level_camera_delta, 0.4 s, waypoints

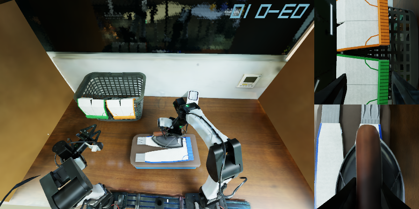R 46 693 370, -49 87 -4, -2 3 100, 29. L -354 661 382, 47 3 88, 1 100 -4, 58. Camera 862, -1 76 65, 100 2 0

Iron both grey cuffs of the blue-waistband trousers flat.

R505500500501500499471 L500500500500500500499
